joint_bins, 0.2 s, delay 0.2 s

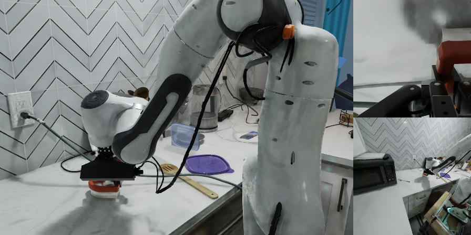R joints 23 -7 -32 -144 -49 144 94, 127 488 38, 42 18 -89, -43 90 -2, 9. Camera -535 -57 483, 86 44 -26, 45 -89 0

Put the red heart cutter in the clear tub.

123 107 125 131 131 109 113 0
